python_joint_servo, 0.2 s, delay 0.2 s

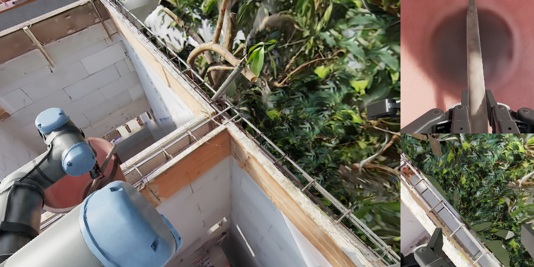R joints -72 -53 -113 -77 81 15, 368 -368 410, 46 -2 -89, -1 -100 2, 88. L joints -44 -77 -132 -61 94 -82, 326 473 128, -4 5 -100, 79 61 0, 21. Camera 5 -4 857, 56 13 -82, 8 -99 -10
right.servo_j([-1.256, -0.932, -1.974, -1.350, 1.415, 0.264])
right.gripper.move(0.088)
left.servo_j([-0.766, -1.339, -2.308, -1.062, 1.637, -1.438])
left.gripper.move(0.021)

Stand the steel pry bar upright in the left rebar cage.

left.servo_j([-0.829, -1.268, -2.124, -1.333, 1.602, -1.450])
left.gripper.move(0.000)
